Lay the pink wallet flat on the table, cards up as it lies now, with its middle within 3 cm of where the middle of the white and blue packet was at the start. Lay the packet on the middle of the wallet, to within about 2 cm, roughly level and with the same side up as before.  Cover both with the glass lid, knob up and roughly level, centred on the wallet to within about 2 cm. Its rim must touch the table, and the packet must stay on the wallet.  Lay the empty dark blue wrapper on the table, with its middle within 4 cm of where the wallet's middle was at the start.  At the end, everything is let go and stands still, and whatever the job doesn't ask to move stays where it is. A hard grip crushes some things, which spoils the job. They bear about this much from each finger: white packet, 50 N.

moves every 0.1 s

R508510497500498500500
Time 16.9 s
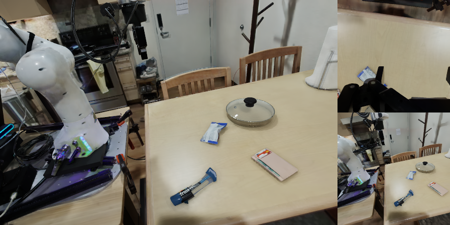C533 R470538410497600497473502596088e360453374

R517520495500495500500
R526531492500492500500
R532537488500491500500
R531536487500491500500
R532536486500490500500
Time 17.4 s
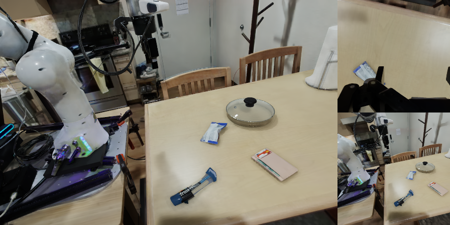C533 R477547409498600498466501594088e367449376

R533535486500489500500
R532533486499489500500
R533535486499488500500
R534536486499488500500
R534534487500488500500
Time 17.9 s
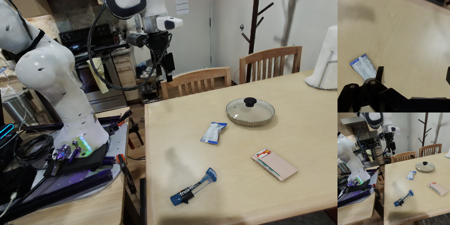C533 R486560405499600499454501589088e383443379

R536534486500487500500
R538534486500487500500
R538532487499487500500
R538534487499487500500
R539535486499487499500
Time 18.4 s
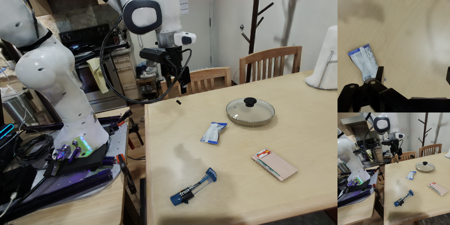C533 R498574402499600500441500580088e403442382

R538534486499487499500
R538535486499487500500
R539536486500487500500
R538534487500488500500
R539536488500488500500
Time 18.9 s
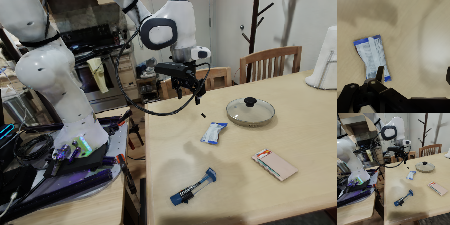C533 R508587397499600499429500570088e421444386

R539537489501488500500
R534531491501491499500
R534531491501491499500
R532529491501492499500
R529524493501493499500
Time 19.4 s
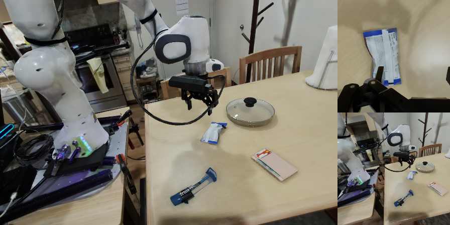C533 R518599394499600499421500561088e436450389

R527521494501494499500
R524518496501495499500
R522515497502496499500
R519513498502496499500
R517511498502497499500
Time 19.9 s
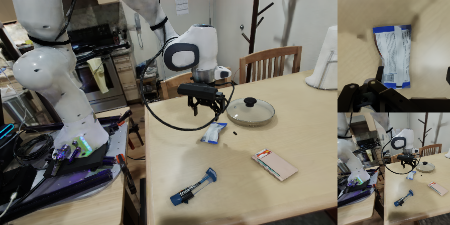C533 R523605392499600499418500557088e444455389

R516509498501497499500
R515508498
R514507499
R514507499501498499500
R512506499
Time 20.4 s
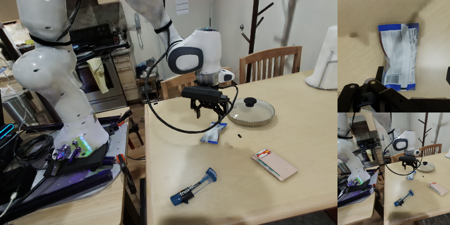C533 R526608392499600499417500555088e448457390

R511504499
R509502499
R508500500
R507499500
R507499500
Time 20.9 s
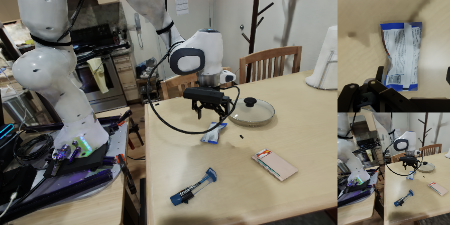C533 R527609392499600499416500555088e449458390

R506500500
R504500500
hold
hold
hold
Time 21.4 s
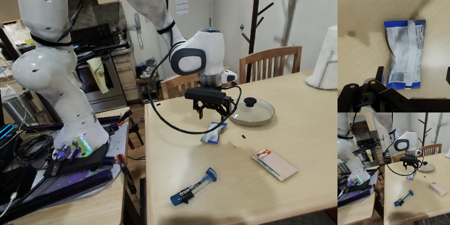C533 R528609391500600500416500554088e449458389

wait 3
R501509500
R502519500
R502527500
R502530499
R502526499
R502521499
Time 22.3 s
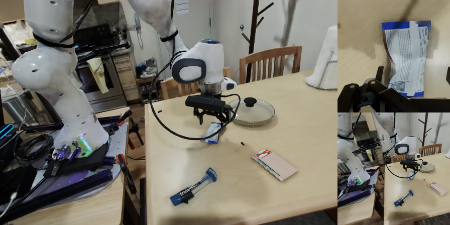C533 R528617391500600500416500554088e455463390

R503516500
R503512500
R502511501
R502510500
R501510500
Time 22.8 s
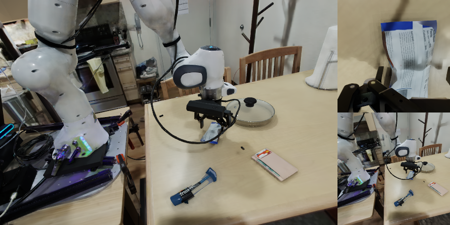C533 R529621392500600500416500554088e458466390

R501510500
R501507500
R501504500
R501502500
hold
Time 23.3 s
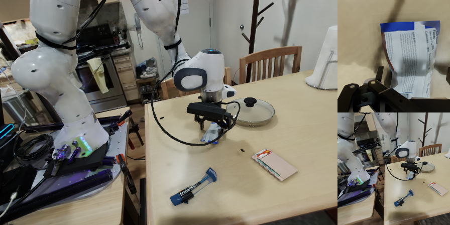C533 R529624391500600500416500554088e460468390

hold
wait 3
R500500500500499500460
R500500500500499500460
R500500500500499500460
R500500500500500500460
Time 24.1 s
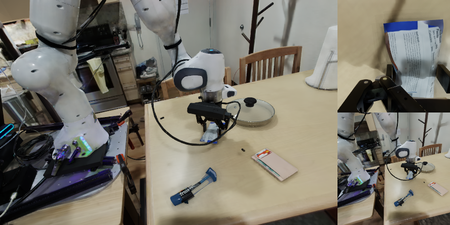C533 R529624391500600500416500554063e460468390

R499500500500500500460
R497499500500500500460
R497499500500500500460
R497499500500500500460
R497492500
R497485500
R497472500
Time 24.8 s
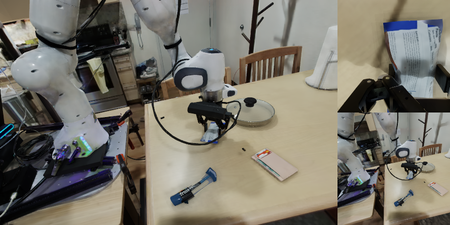C533 R530623392501600500416501554061e459467390

R496459500
R494463500
R489471499
R486481498499500503490
R485489497499500503490
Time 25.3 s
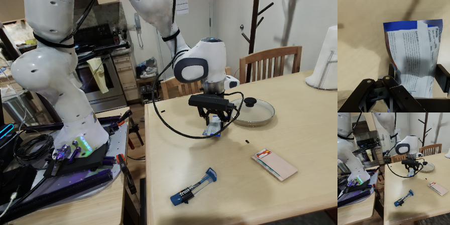C533 R532615392503600501416502554061e455463389

R486492497499500503490
R487492497499500503490
R490491497
R493492498
R496494498
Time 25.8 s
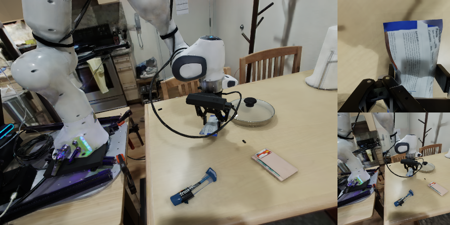C533 R529613392500600501416500554061e453461389

R498498499
hold
R501502501
R502503502
R502502502
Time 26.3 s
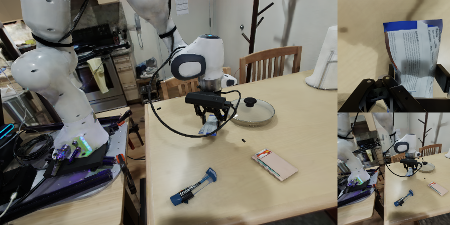C533 R528613391500600500415500553061e452460389

R502502501
R502502500
R502502500
R502502499
R502502500
R502502500
R502502500
R502502500
R503502500
R503501500
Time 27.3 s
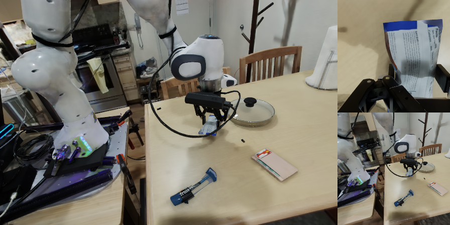C533 R528613391500600500416500554061e452461389

R503501500
R502500500
hold
hold
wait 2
R505494493500496500490
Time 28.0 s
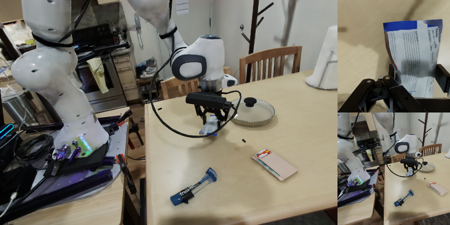C533 R529613391500600500416500554061e453461389

R511488486500492500490
R519488475500485500490
R524490466501481501490
R520494469501483501490
R521498469501481502490
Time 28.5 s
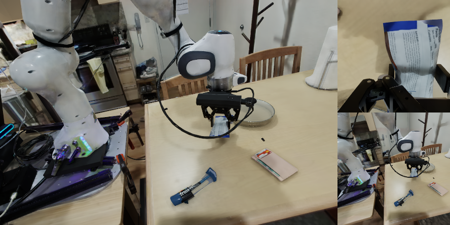C533 R536610382502600499408502540061e454462385

R523501470501478502490
R518502480502482502490
R521503477502480502490
R523503474502477502490
R527502470502474502490
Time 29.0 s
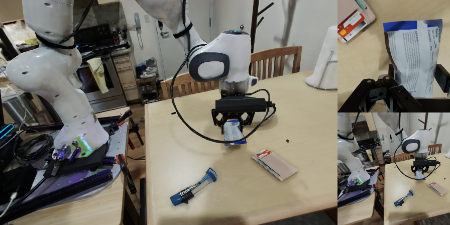C533 R544610371501600498401501516061e457465379

R530501466502473502490
R532502465502472501490
R533502465502472501490
R524503477502479501490
R524503477503480502490
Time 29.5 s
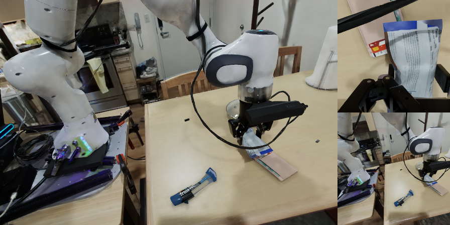C533 R554610357501600498401501486061e462471371

R526503476503479502490
R523502481503482501490
R525503476502483501490
R525505476502483501490
R521505482503486501490
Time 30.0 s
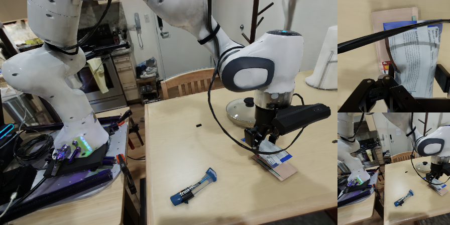C533 R562610348500600498406500466061e465477366

R519510485503490501490
R516513488503493501490
R514514490503494501490
R511515495503495501490
R508514499503497500490
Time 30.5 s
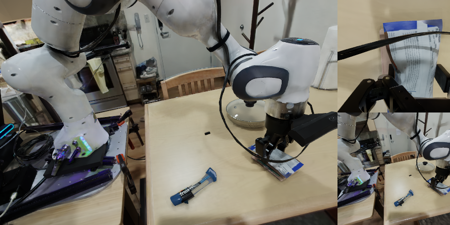C533 R566615342500600498408499461061e469483363

R505512501503497500490
R504511503503497500490
R504507502503498500490
R504507502503498499490
R504507502503498499490
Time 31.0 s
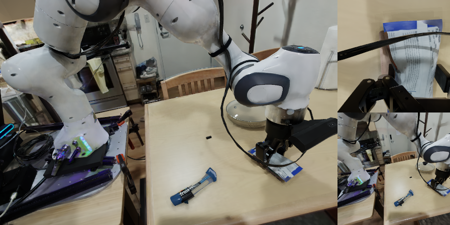C533 R566618342499600498408498460061e470486363

R504508502503498499490
R504506502503498499490
R505503502503498499490
R505501502502498499490
R505500502502498499490
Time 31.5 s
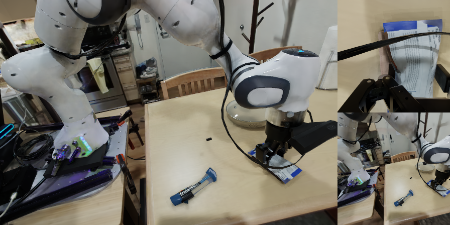C533 R566620342499600498408498460061e471488362

R504500503503498499490
R503501503503498499490
R502501502502498499490
hold
hold
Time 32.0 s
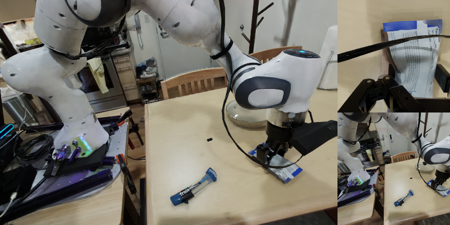C533 R567620343499600500409499459061e471488361

hold
hold
hold
R501500501501500500528
R501499501501500500528
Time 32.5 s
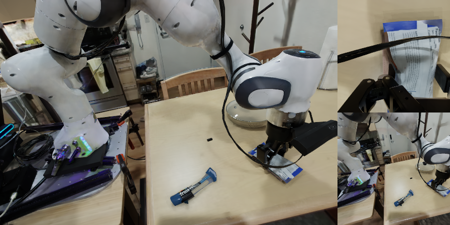C533 R567620343499600500409499458064e471488361

R501499501501500500528
R500500500500501500521
R501503501500501500512
R503506502
R505508502
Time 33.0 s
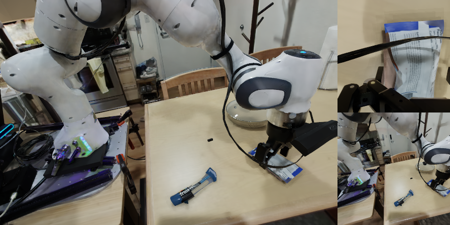C533 R567621343500600500409500458088e471489361

R505507502
R504508502
R503508502
R502508502
R502505501
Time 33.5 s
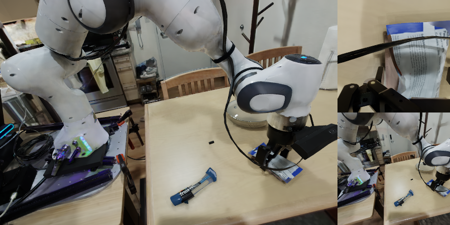C533 R568623343499600501409500458088e472491361

R502503501
R502501501
R502500501
R502500501
R502500501
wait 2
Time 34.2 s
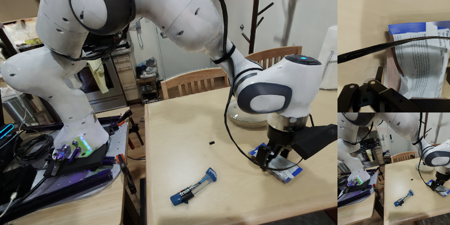C533 R569624343500600501409500458088e472492361

hold
hold
hold
hold
hold
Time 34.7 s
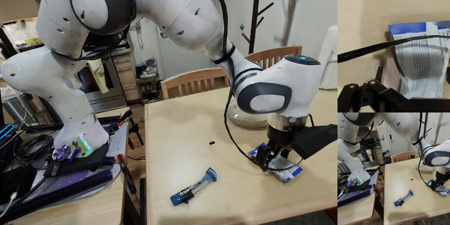C533 R569624343500600500409500459088e472492361

hold
hold
hold
R499500501500500500460
R499500501500500500460
R499500500500500500460
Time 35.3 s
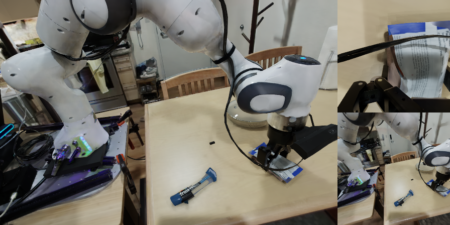C533 R569624343500600500409500459075e472492361

R499500500500500500460
R499501500500500500460
R499501500500500500460
R499494500500500500460
R499488500
R499477500
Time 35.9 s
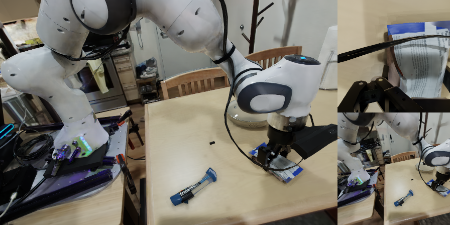C533 R569624343500600500409500459075e472492361

R499465500
R498467501
R494474502
R490483503
R487490504501499503490
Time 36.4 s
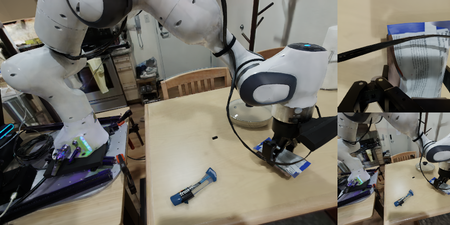C533 R572617342503600499409502459075e471488362

R487492504501499503490
R488491504501499503490
R490491503501499503490
R493491502
R496494502
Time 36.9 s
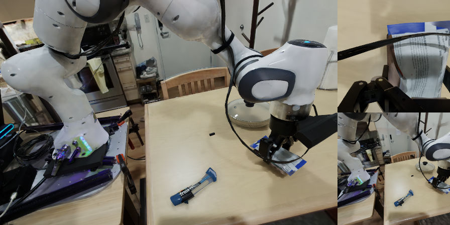C533 R569615343500600500409499459075e470486362

R499498501
R500502500
R501503499
R501503498
R502502498
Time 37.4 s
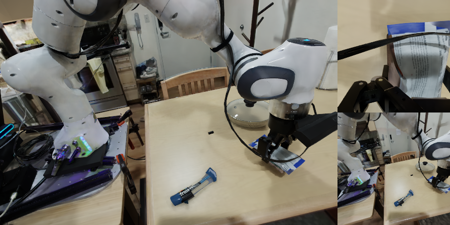C533 R568615344499600500409499459075e469486362

R503502499
R503502499
R503502500
R503502500
R503502499
R503502499
R503502499
R503502499
R503501499
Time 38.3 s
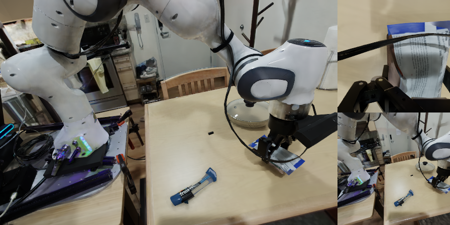C533 R568615344499600500409499458075e469486362

R503501499
R502500499
hold
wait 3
R493500508
R486500516
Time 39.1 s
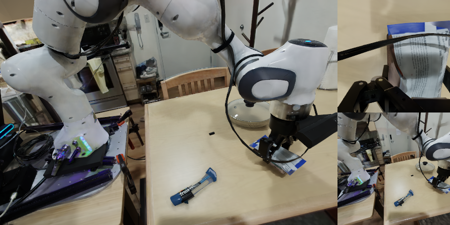C533 R569615344499600501409500458075e470486362

R477500527
R469498535
R469495531
R465491533
R462489533498502499490
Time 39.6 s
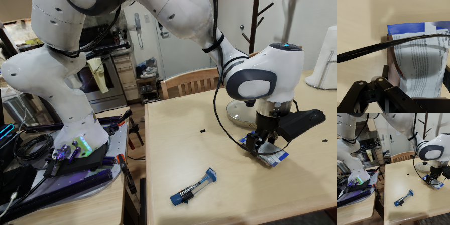C533 R562618355499600502410500456075e468482365

R463489531498503499490
R460489533498503500490
R458489534498502500490
R461490531497502499490
R460490533497502499490
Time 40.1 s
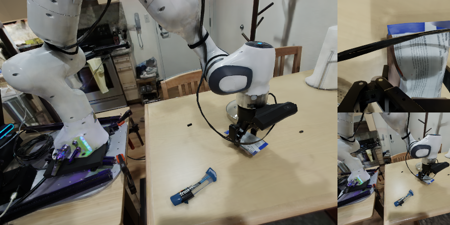C533 R553618368499600503410500457075e465475369

R458490534497502499490
R462490529498502499490
R461490530498502499490
R460490531498502499490
R467490523497503499490
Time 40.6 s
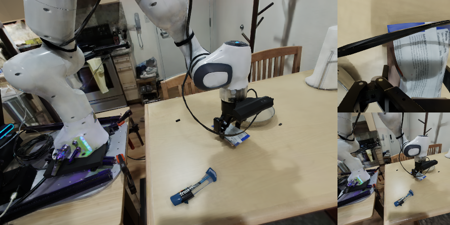C533 R543618379499600503410500457075e461470374

R467492523497502499490
R469493522498502499490
R474494516498502498490
R476498514498502498490
R478500511498503498490
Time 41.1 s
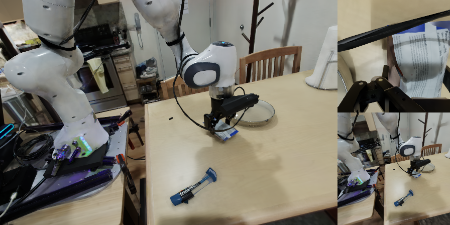C533 R535619388499600502410500457075e459467378

R480501510498503499490
R483503506498502499490
R487504503498502499490
R491505500498502498490
R492507498498502498490
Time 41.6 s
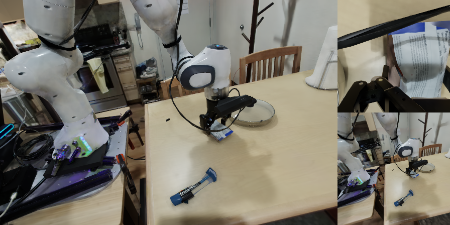C533 R532621391498600503410500457075e460467379

R493508498498502498490
R494510498498502499490
R494508498497502499490
R496505498497502499490
R497502498498502498490
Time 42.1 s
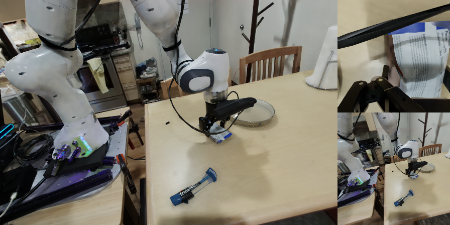C533 R531624391498600502410499457075e461469379

R497501499498502498490
R497501499498502499490
R497501498
R496501499
R496501499
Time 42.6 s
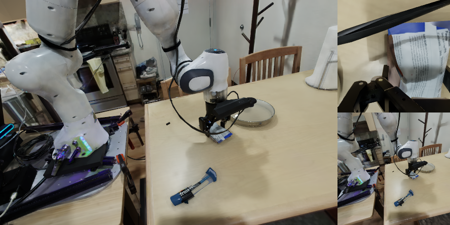C533 R532624391500600501409500458075e461469380

R496500499
R496500499
R496500499
R496500499
R496499499500500500514
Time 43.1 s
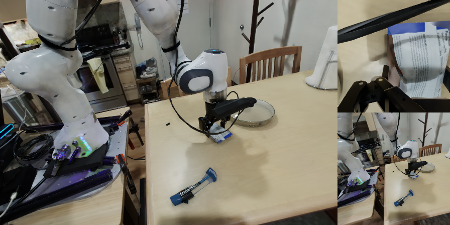C533 R532624391500600500409500459075e461469380

R496499499500500500514
R496499499500500500514
R499498500500500500507
R503486501
R505476501
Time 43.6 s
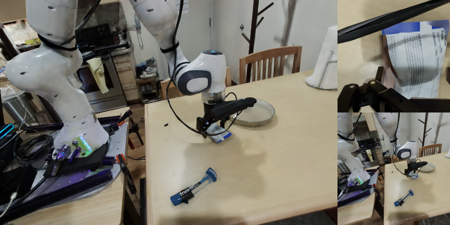C533 R530624390500600500409500459088e460468380

R505461501
R503450502
R512444509501502501500
R522443516501504502500
R532456521502506502488
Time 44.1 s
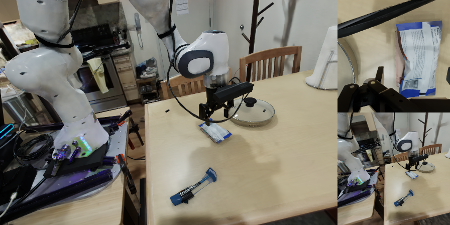C533 R535608392502600499408501460087e453461381

R539469525502507502488
R540483525502507503491
R542493526502508503500
R546500529503508503500
R546504527503508503500
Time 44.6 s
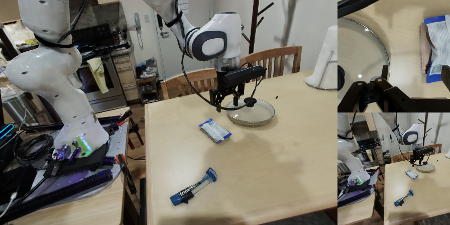C533 R548600399503600498405502468076e454462384

R548506527503508503500
R550506527503509503500
R544506523502507503500
R543506523502507503500
R541506522502506503500
